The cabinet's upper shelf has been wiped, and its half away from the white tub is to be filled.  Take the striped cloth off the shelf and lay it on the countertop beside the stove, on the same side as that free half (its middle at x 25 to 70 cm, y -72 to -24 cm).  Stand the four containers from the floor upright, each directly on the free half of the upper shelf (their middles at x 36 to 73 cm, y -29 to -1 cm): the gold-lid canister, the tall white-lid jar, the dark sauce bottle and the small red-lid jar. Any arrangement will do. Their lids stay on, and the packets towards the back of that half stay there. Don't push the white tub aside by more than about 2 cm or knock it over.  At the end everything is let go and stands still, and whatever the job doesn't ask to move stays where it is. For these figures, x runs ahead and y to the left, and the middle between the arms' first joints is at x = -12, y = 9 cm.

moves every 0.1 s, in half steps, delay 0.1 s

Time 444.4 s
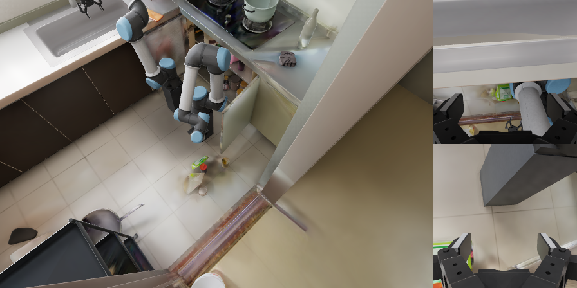C564 R477885452504586550578466553069 L307754604534589469576493564085

R492556448487498501500
R493570442485500500500
R494578436482500501500
R494586434482500501500
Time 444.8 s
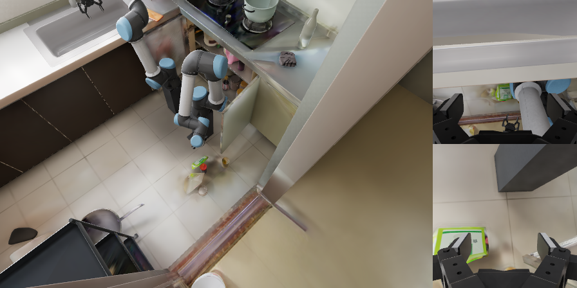C564 R475897442503591542578471556069 L307754604534589469576493564085

R495592432479498502500
R496598435478496501500
R499598438478496501500
R503598444478498501500
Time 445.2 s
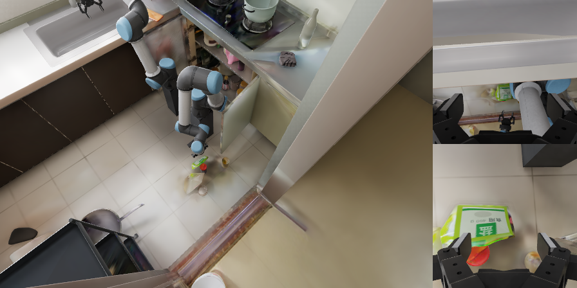C564 R474914430501596529577480561069 L307754604534589469576493564085

R507596450478498501500
R508594458478496501500
R509588465478496499500
R510580472478496499500
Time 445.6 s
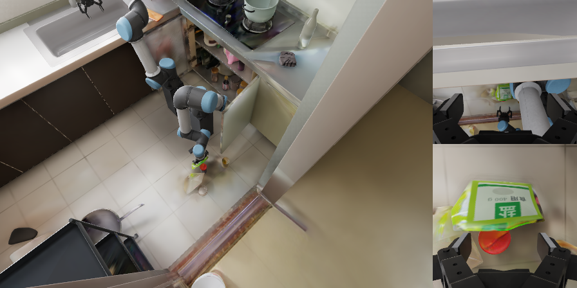C564 R475932422500599515576490564069 L307754604534589469576493564085

R510570478480496500500
R512560483482496501500
R511550490487498501500
R510540491489498500500
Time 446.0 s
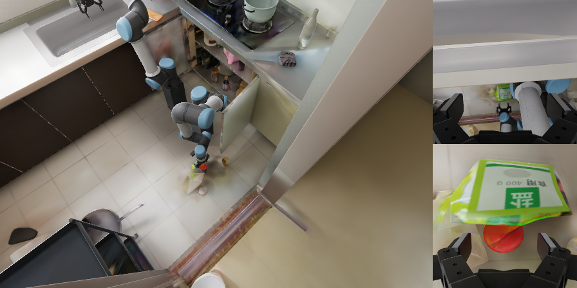C564 R477943419500600504575498566069 L307754604534589469576493564085

R509530495491498500500
R506518496494498499500
R503508497
hold
